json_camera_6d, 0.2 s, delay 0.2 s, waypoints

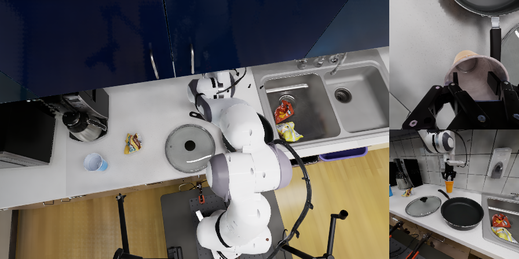R 84 -151 1157, -1 32 95, -37 88 -30, 53. Camera 1221, 0 -31 -95
{"arm": {"position": [0.084, -0.151, 1.157], "rotation": [0.930, 0.352, -0.109, -0.368, 0.879, -0.304], "gripper": 0.053}}

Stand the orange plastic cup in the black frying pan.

{"arm": {"position": [0.141, -0.116, 1.126], "rotation": [0.918, 0.379, -0.120, -0.397, 0.873, -0.284], "gripper": 0.087}}
